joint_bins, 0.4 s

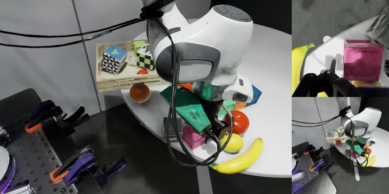R joints -16 36 -8 -124 13 159 -24, 496 -233 41, -1 0 -100, 17 99 0, 76. Camera 163 -394 519, 46 54 -70, 76 -65 -1

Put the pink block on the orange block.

128 130 128 129 128 129 129 97
